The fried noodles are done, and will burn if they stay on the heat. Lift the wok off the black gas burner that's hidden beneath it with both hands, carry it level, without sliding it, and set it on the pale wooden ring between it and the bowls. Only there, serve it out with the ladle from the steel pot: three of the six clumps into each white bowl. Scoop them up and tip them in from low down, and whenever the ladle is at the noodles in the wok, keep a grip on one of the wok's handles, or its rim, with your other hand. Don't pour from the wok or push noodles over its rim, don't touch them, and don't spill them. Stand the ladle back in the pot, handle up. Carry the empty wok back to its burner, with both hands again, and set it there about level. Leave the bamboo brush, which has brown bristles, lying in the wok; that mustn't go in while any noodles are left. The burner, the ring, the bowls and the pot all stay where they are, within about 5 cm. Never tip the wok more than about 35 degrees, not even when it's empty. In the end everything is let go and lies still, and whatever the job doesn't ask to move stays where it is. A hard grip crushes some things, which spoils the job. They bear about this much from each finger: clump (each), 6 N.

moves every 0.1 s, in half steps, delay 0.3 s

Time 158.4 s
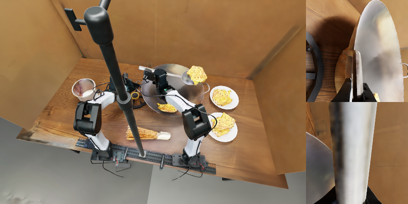C559 R507677416492526596527408527017 L473700404568546558557418498009

hold
hold
R515498505500502502490
R533498509500506502490
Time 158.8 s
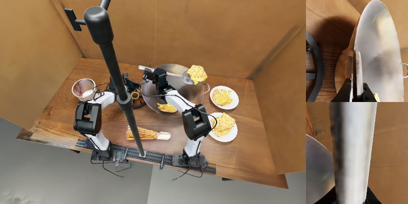C559 R507677417493525596526407526017 L473700404568546558557418498009

R559496515501510504490
R583496521501512504490
R594498523499514504490
R591504522499512506490
R585506519499510506490
R583510519497508507490
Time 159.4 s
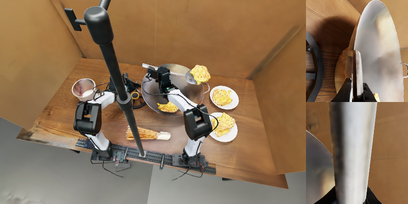C559 R515675419498524597528407524017 L473700404568546558557418498009

R561510514497504507490
R561508516497506507490
R564508518498506509490
R577506523500508508490
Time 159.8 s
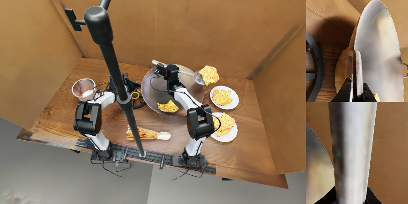C559 R530674422506524597531407521017 L473700404568546558557418498009

R564508520498506509490
R565514522498506509490
R565518524496506511490
R579522529496508511490
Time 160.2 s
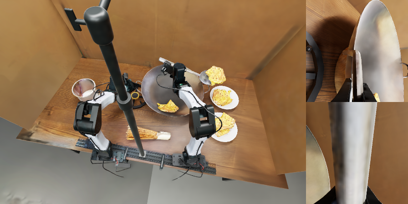C559 R541673425512523597534408518017 L473700404568546558557418498009

R562530526494506510490
R562550528493506512490
R563566530492504516490
R577574531491506521490
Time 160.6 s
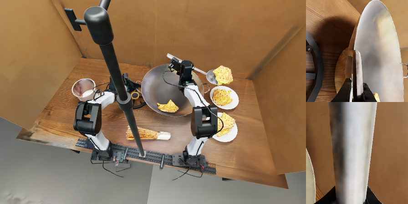C559 R553669427517520596537408513017 L473700404568546558557418498009

R557564525492504518490
R556560522496502526490
R558562521502502534490
R550562521502500533490
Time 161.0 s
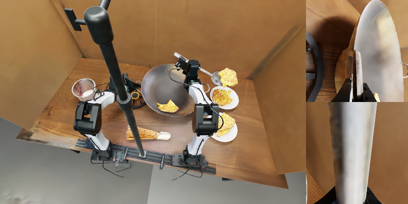C559 R564672429522523595542410512017 L473700404568546558557418498009

R548562511501498541490
R542554504505496546490
R540536497509494555490
R543532490508492560490
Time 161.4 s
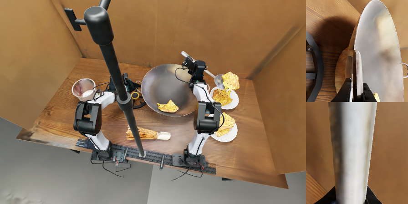C559 R574674430523521595551414507017 L473700404568546558557418498009

R545520481508492562490
R544502477513490563490
R547484472517490564490
R548466468519490563490
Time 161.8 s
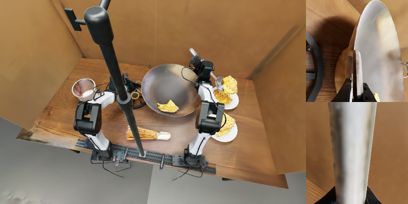C559 R583672430521518596568427499017 L473700404568546558557418498009

R551456463521490563490
R555450464523488562490
R556450466523488562490
R556450466524488560490
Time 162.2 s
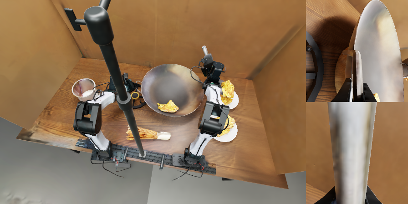C559 R594668426517515597584447493017 L473700404568546558557418498009

R535456475520488549490
R533456476520486551490
R536454477521486555490
R530446480521486555490
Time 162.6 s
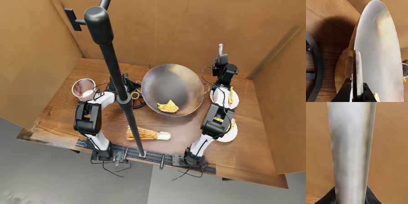C559 R606662421516508598594469487017 L473700404568546558557418498009

R521442485518488551490
R493440489511486538490
R476436487504486526490
R450446481498484511490
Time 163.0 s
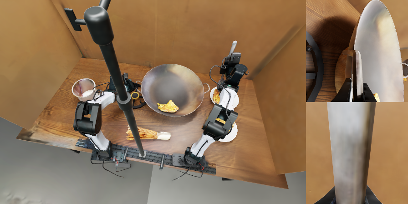C559 R613653417515500599598487485017 L473700404568546558557418498009

R427448478497484497490
R419458480496484491490
R407470487494482485490
R409482491493484481490
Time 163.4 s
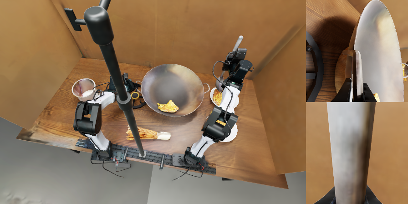C559 R611644415513501599599493487017 L473700404568546558557418498009

R411490490491486480490
R437502492491490488490
R443506495491492488490
R450510497491494490490
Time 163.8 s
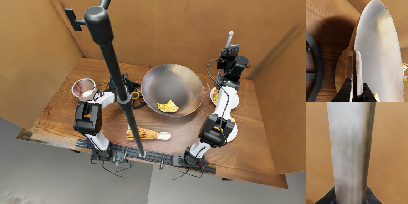C559 R596636411505503600598481495017 L473700404568546558557418498009

R448512498490494492490
R454508497492494494490
R462504497495494495490
R473504500495496497490
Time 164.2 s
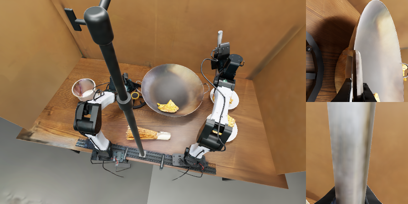C559 R586634410502506600595470500017 L473700404568546558557418498009

R476508502496496501490
R478508503496496501490
R478506503497494503490
R478508501495494503490
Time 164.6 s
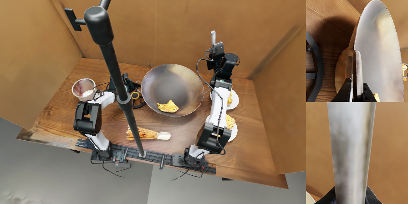C559 R581633408501509600593464502017 L473700404568546558557418498009

R476506504497494503490
R478504503497494503490
R484504504497496505490
R491504504497496507490
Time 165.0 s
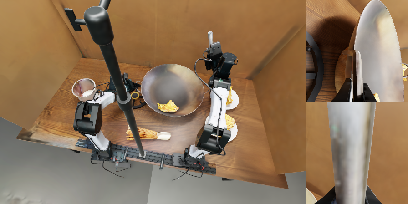C559 R578633408501510599592461503017 L473700404568546558557418498009

R493506504500496508490
R491508504498496509490
R491510506498496509490
R493510506498496509490
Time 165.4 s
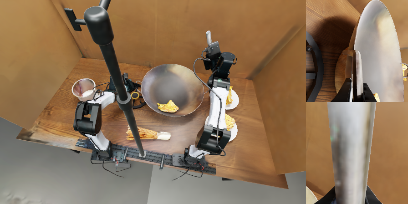C559 R577633408501511599591459504017 L473700404568546558557418498009

R495510505498496509490
R497510505497498507490
R497510505499498506490
R497510505
